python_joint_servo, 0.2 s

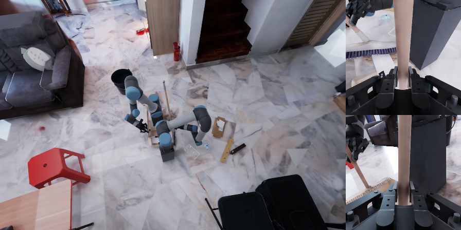R joints -180 -15 110 -293 55 26, 150 26 221, -78 57 -25, 62 74 -26, 18. L joints -3 -67 148 -122 -62 -163, -144 6 254, 64 -51 -58, -58 -81 7, 17. Camera -92 -812 1918, 14 49 -86, 96 -28 0
right.servo_j([-3.142, -0.263, 1.925, -5.115, 0.963, 0.457])
right.gripper.move(0.018)
left.servo_j([-0.057, -1.166, 2.580, -2.133, -1.078, -2.839])
left.gripper.move(0.017)

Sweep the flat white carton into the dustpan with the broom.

right.servo_j([-3.140, -0.259, 1.935, -5.125, 0.961, 0.457])
right.gripper.move(0.000)
left.gripper.move(0.000)
